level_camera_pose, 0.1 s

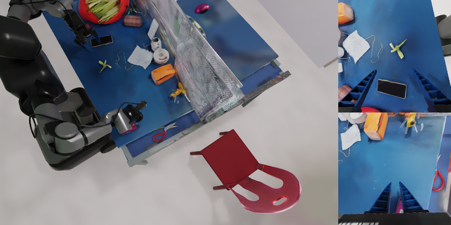R -197 1147 341, 19 88 44, 70 20 -69, 22. L -528 1095 804, 31 91 -29, -91 18 -38, 95. Camera 1320, 0 96 28, 100 0 0
R451787335519588544570520431022 L368774451531591471409518462095

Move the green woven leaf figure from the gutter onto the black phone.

R460788320525587542562520424021 L372780443519594470403514480070
